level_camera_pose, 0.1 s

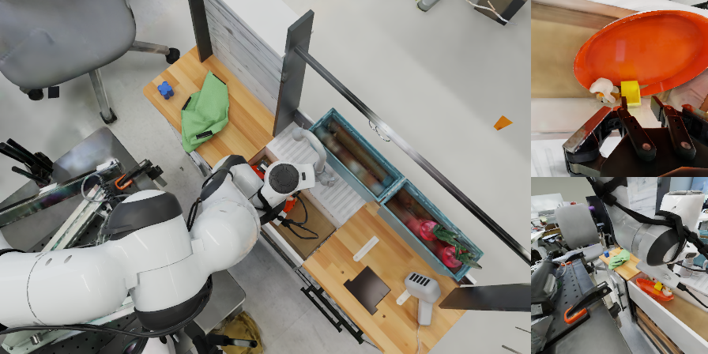R 36 1281 307, -1 97 23, -78 -15 61, 42. Camera 1368, 0 97 24, 100 0 0
R509820327499597523422485561042

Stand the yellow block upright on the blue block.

R511821327499597523421485560042
